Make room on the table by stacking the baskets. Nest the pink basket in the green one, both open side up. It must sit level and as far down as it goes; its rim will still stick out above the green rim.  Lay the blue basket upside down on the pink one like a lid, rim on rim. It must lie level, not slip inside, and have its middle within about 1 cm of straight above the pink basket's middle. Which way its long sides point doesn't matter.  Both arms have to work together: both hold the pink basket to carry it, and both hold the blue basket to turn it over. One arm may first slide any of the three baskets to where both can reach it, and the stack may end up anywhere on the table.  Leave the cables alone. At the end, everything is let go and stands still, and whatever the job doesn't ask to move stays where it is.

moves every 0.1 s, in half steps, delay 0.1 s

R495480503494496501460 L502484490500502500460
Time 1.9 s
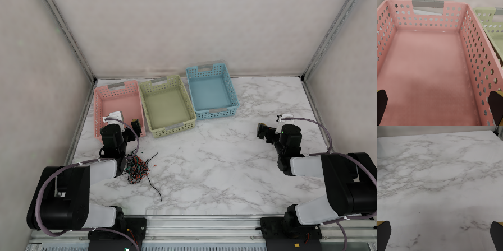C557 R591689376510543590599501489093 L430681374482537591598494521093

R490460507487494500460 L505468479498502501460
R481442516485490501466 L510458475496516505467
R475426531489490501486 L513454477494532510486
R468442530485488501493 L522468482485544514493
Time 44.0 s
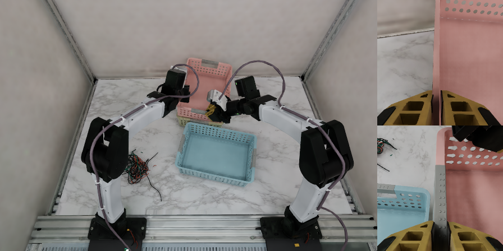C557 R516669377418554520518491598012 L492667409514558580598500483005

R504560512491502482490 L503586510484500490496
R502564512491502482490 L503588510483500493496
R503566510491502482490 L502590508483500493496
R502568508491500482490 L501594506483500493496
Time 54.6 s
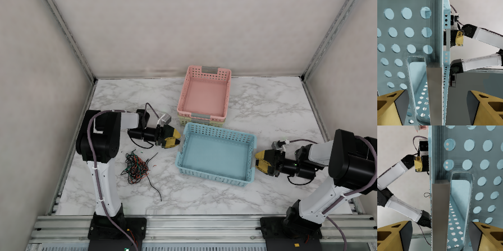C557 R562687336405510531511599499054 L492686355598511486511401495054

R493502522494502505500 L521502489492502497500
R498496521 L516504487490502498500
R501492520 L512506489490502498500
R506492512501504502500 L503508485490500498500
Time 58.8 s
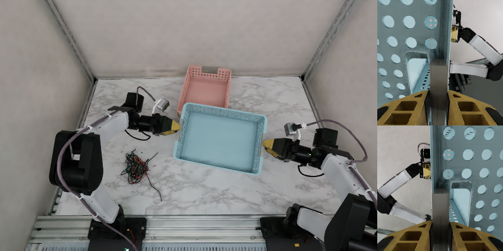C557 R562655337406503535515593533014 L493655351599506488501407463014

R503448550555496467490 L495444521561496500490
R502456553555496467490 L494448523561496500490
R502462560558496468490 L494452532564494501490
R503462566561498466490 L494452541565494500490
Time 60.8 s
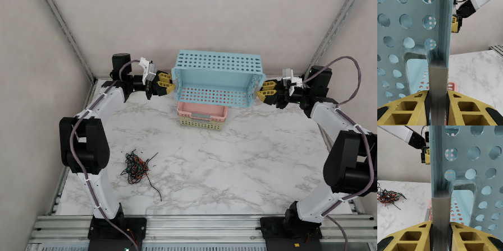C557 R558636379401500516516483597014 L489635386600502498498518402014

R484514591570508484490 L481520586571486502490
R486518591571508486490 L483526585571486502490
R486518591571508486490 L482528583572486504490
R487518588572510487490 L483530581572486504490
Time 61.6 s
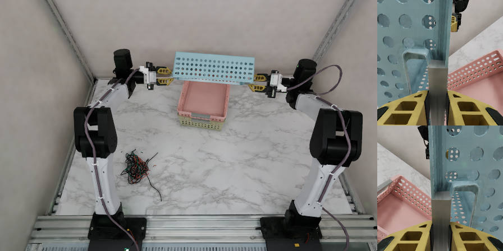C557 R556646397401500512509431572014 L486643402600501500500569428014

R488532569569512489490 L486554565567484504490
R488534565571512488490 L485554562567484504490
R486538561571512488490 L485556557567484504490
R487540558569510489490 L485556557567484504490
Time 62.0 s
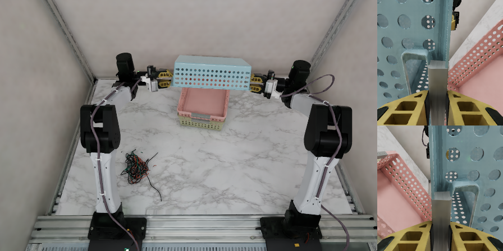C557 R556652403401500512506413549014 L486650406600500501500587451014

R487546554569510489490 L486558552567484504490
R488546551567510490490 L487556549565484505490
R488536542552510491490 L488542542551484503490
R490530537540512495490 L488536538539484502490
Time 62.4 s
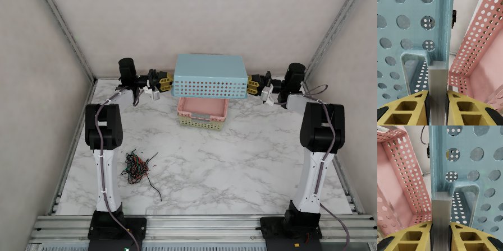C557 R555659406401500511502403523014 L485658409600500501500597477014

R491528534531512495490 L489530535530484502490
R491532534525512496490 L489534535523484502490
R490538532519512497490 L488538533517486502490
R490540532514512497490 L488540533513486503490
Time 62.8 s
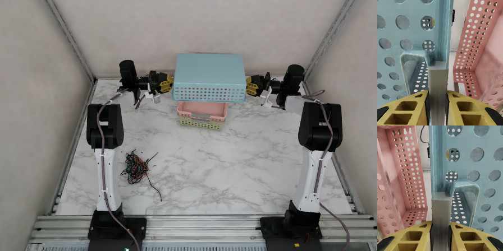C557 R555660407401500511501400509014 L485660410600500501500600492013

R490540532512510498490 L488540533510486502490
R490540532510512497490 L490538532508484503490
R491536530510512497490 L490536532508486503490
R491528530508512498490 L489528531505486502490
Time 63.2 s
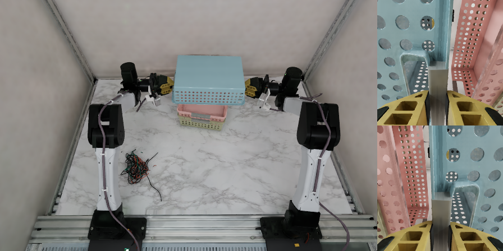C557 R555664408401500511500400503014 L485664410600500501500600498013

R491526530502512499490 L489524531501486502490
R491526530500512500490 L489524531498486501490
R491524530500512500490 L489522531498486501490
R491522530500512500490 L491520530498486501490
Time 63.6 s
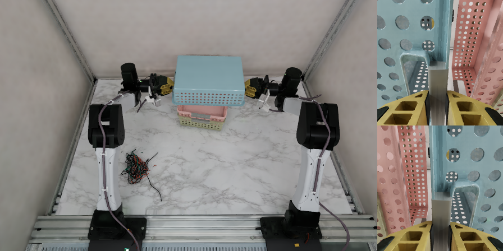C557 R555665408401500511500400500014 L485665411600500501500600500013

R491518527499512498490 L491516530496486502490
R492510524499512498490 L493508526496486502490
R498502521500512500490 L496500522498488501490
R501502520498510501490 L498500519498488501490
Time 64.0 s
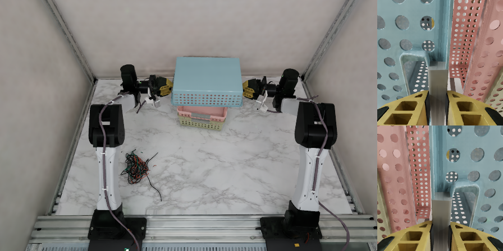C557 R554667409401500511500400500014 L484667412600500502500600500013

R505502518500510500490 L502502517498490501490
R505502513500508500490 L503502514498490501490
R503502510500506500490 L504500512498494501490
R504502507 L504500507
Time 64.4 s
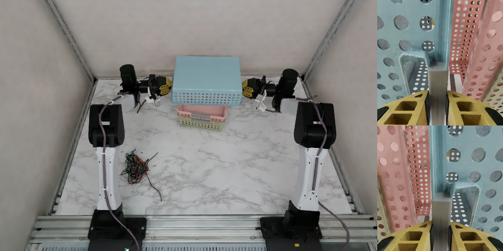C557 R553667411401500514500400500014 L483667413600501505499600500013

R504500503 L502500504
hold
R504500498
R502500495
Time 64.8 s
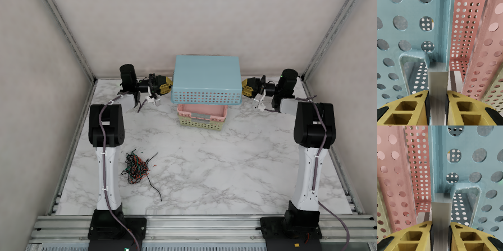C557 R553667412401500517500400500014 L483667414600501508499600500013

R501498493
R499498494 L500500496
R498498492 L500500496
R498498492 L500500496
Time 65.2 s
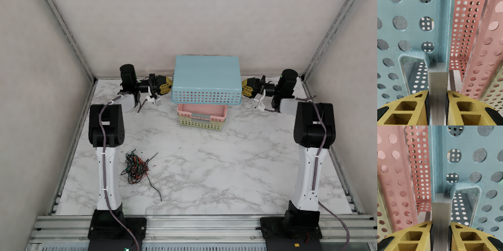C557 R553668412401500517500400501014 L483667415600501508499600499013

R500498491 L500500496
R499498494 L500500496
R498498492 L500500496
R498498492 L500500496
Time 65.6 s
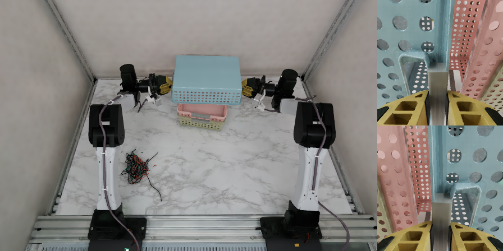C557 R553668412402500517500400501014 L483667415600501508499600499013

R502506495 L500508496
R505516497504498498490 L498518496503502501490
R504516498 L498518496
R502520499 L500522496
R502522499 L501526497502502499490
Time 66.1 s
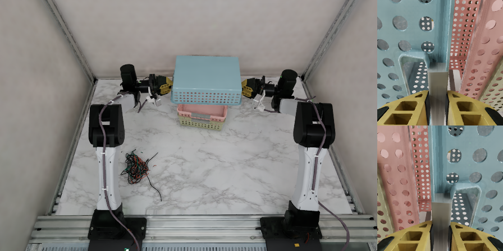C557 R553668412401501517499400500014 L483668415600501508499600500013

R504524498502498499490 L501528497
R504526498 L500528496
R504522498 L500526496
R503520496 L502524495
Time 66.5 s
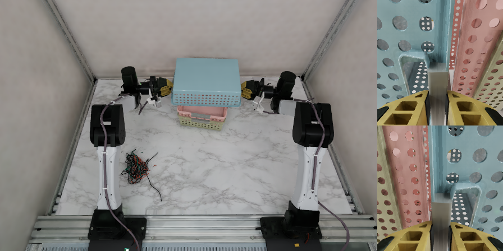C557 R553672412402501517499400500014 L483671415600501508499600500013

R503516496 L501518493
R503512496 L501514493
R502508495 L499510494
R502506495 L499510494
